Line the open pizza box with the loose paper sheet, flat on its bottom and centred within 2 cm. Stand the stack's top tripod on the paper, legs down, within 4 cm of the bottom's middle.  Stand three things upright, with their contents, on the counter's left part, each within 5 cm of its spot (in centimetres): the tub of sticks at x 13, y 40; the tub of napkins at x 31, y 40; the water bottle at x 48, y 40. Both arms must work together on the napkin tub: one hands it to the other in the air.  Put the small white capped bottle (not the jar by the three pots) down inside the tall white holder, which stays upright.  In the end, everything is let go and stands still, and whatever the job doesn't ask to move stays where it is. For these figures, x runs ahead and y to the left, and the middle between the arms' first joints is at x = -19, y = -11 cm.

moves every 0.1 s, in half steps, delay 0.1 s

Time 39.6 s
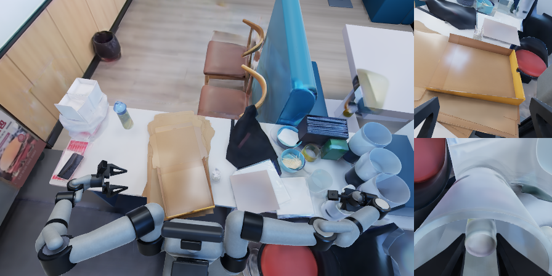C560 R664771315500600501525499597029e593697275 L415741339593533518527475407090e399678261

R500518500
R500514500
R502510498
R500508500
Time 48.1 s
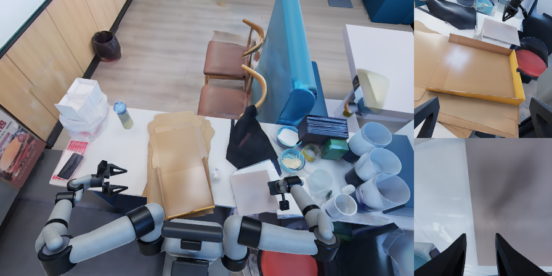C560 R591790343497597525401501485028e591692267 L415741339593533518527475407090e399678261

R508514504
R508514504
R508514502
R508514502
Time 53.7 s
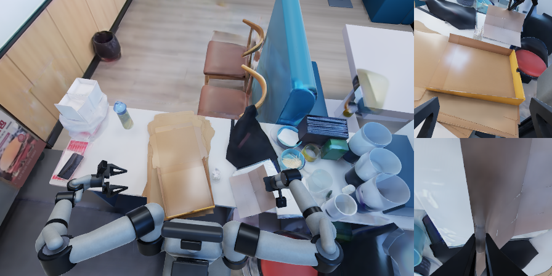C560 R580766341497597522401500485008e587685259 L415741339593533518527475407090e399678261

R468422504
R466424504
R464426504
R458426504504498500492
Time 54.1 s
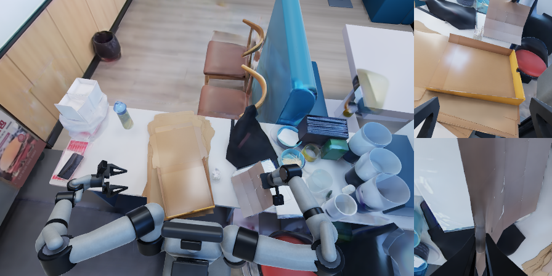C560 R573754340497597523401500486008e585682256 L415741339593533518527475407090e399678261

R454428508
R452430509
R454434508
R455432510
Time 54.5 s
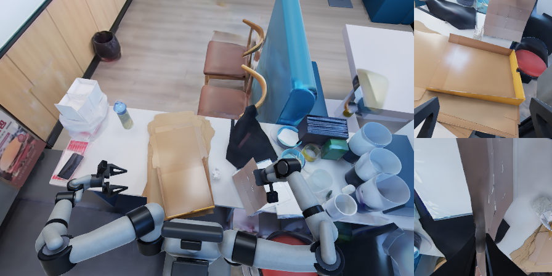C560 R562743340496597522401499485008e584680257 L415741339593533518527475407090e399678261

R451434511
R449436511504498500492
R446442509
R446444509
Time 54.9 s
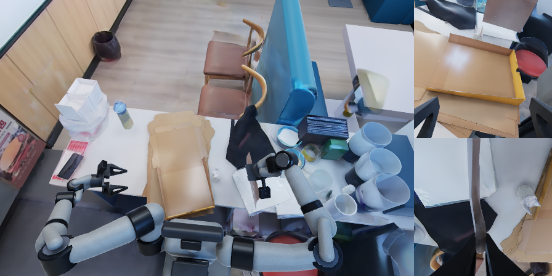C560 R552732341495597523401499485008e582678260 L415741339593533518527475407090e399678261

R440448507504496498492
R438448509506496498492
R434454510
R434458508
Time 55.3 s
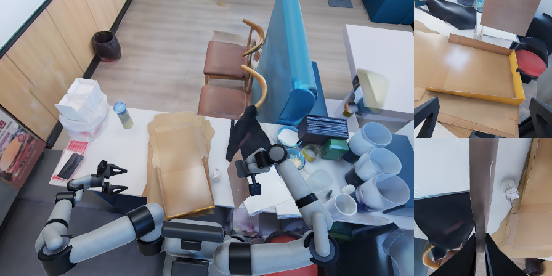C560 R540724342495597522401499483008e579674264 L415741339593533518527475407090e399678261

R432466506504498500492
R430470506
R426478504
R426482502
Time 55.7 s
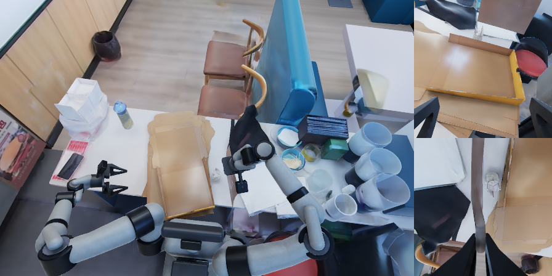C560 R526720343495597523401499483008e575670268 L415741339593533518527475407090e399678261

R426488500502496500492
R424494498
R424496498
R422494496
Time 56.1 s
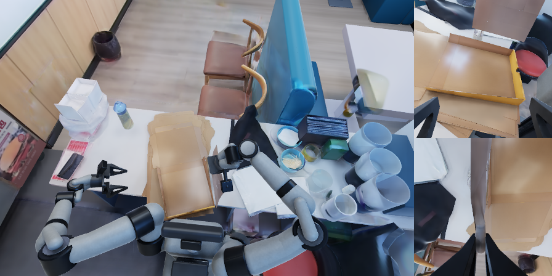C560 R512720343494597522402498482008e571667274 L415741339593533518527475407090e399678261

R424496498
R424496498
R422494498
R420494496504496500492
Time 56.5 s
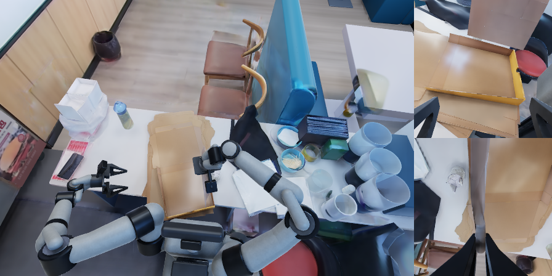C560 R498722343495597522402499482008e566665280 L415741339593533518527475407090e399678261

R422496496504496500492
R422498496
R426496496
R436494497
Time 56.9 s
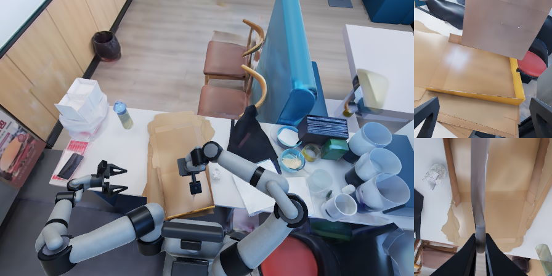C560 R483724342495597522402499480008e559663287 L415741339593533518527475407090e399678261

R450492501
R470490502
R476490501
R474488503
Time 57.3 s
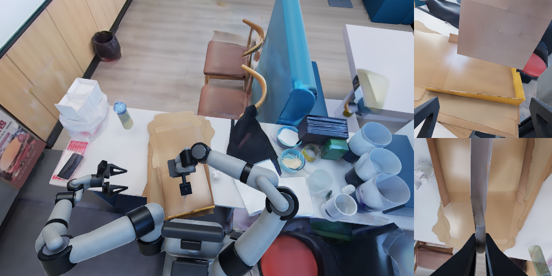C560 R477724342495597522402499480008e555662291 L415741339593533518527475407090e399678261

R472490500
R476490499
R480488501
R480486501
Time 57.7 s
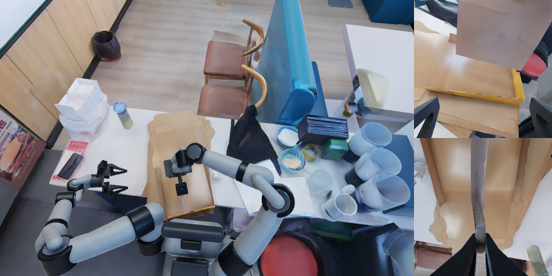C560 R473725342495597522402499480008e553662293 L415741339593533518527475407090e399678261

R482488501
R482488501
R482488501
R486486501
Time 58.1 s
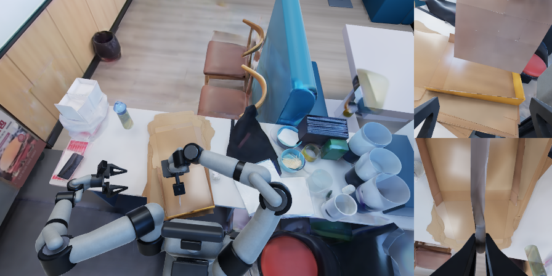C560 R471725342495597522402499480008e551661294 L415741339593533518527475407090e399678261

R492486500
R496486502
R496486502
R496486502
R496486502
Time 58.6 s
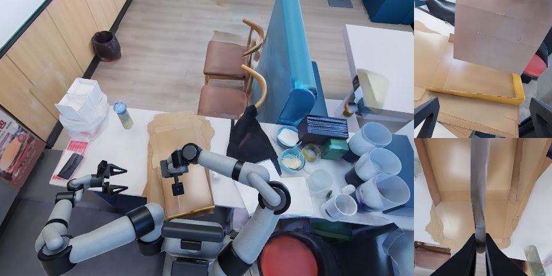C560 R470725342495597523402499480008e550661294 L415741339593533518527475407090e399678261

R496490500
R498494502
R500496500
hold
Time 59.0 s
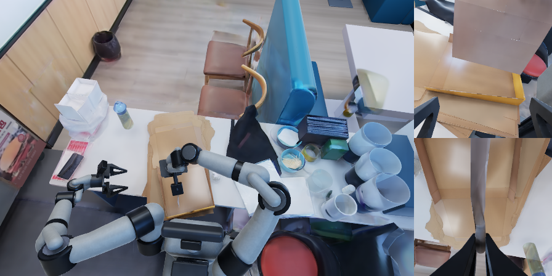C560 R470724342494597523402499480008e550661294 L415741339593533518527475407090e399678261

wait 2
R488506497
R476514495500498500492
R455528490
R443538487500494498492
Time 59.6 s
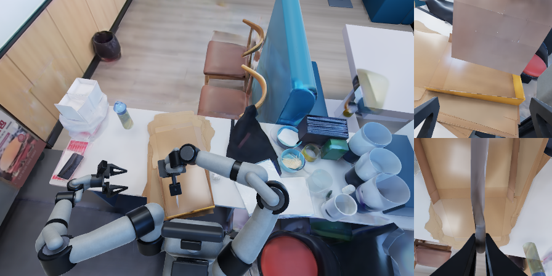C560 R466726342495597524402500481008e548661296 L415741339593533518527475407090e399678261

R451550489500494500492
R464556494
R490562499
R506566498
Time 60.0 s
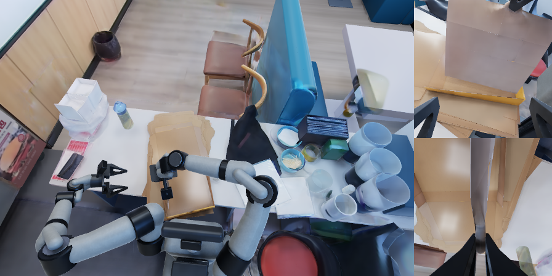C560 R459734341495597525402500479008e543662300 L415741339593533518527475407090e399678261

R528552502
R544536508
R551530511
R555532513
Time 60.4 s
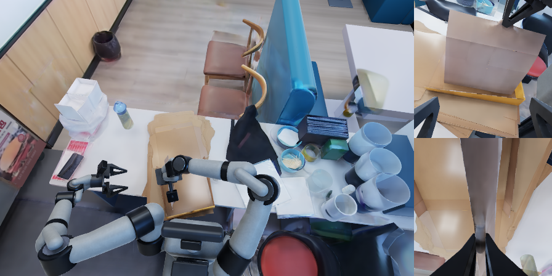C560 R466742342495597525402500479008e546664300 L415741339593533518527475407090e399678261

R550538507
R548538507
R546542507
R544544506
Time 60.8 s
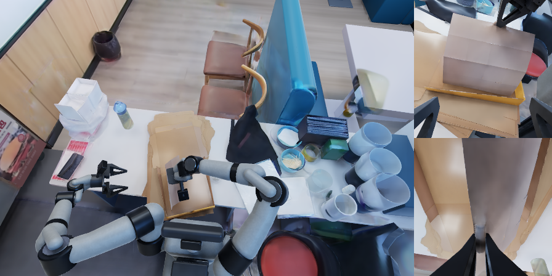C560 R476749345495597525402500479008e552666299 L415741339593533518527475407090e399678261

R542546504
R542546504
R540548504
R540550502
